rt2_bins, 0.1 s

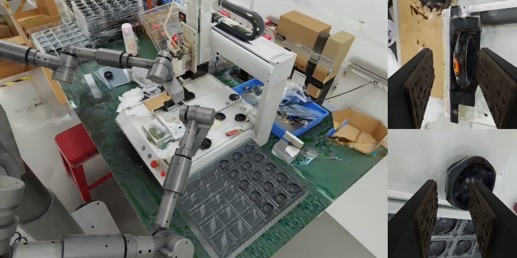R 597 -198 184, 37 15 -92, 85 34 40, 24. L 620 56 251, 24 32 -92, 0 -94 -33, 32. Camera 176 -721 1007, 40 55 -74, 81 -59 0

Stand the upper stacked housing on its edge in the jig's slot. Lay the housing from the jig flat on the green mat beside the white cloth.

0 128 129 127 128 128 128 179 128 128 127 128 128 128 157
